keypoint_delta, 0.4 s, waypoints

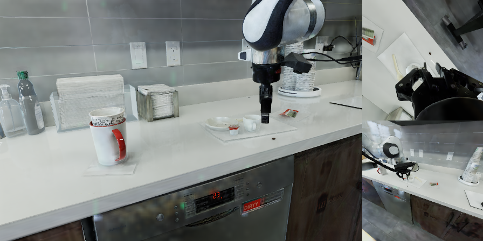R 248 212 669, 9 99 11, -31 13 -94, 35. Camera 286, -1 30 95, 100 4 0

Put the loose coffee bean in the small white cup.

R539491508475511478482496466
